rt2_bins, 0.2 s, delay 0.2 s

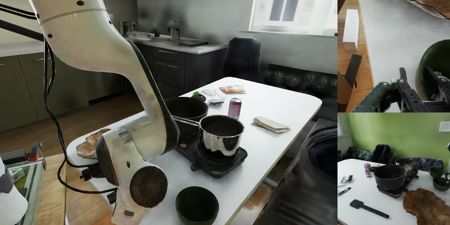R 347 -28 51, -4 71 -70, 97 18 14, 34. Camera 296 -521 567, 33 83 -45, 93 -37 0

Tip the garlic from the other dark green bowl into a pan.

0 128 128 130 128 127 128 255
